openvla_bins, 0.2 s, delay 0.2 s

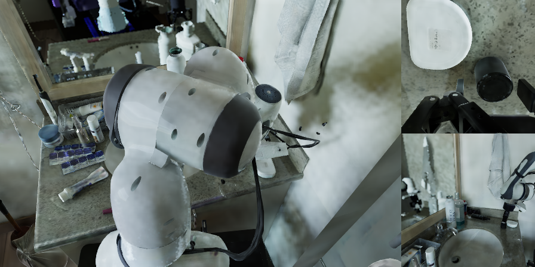R 153 71 1021, -5 51 86, -98 16 -15, 67. Camera 853, 1 -66 -75

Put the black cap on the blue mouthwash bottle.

128 128 128 128 128 128 197
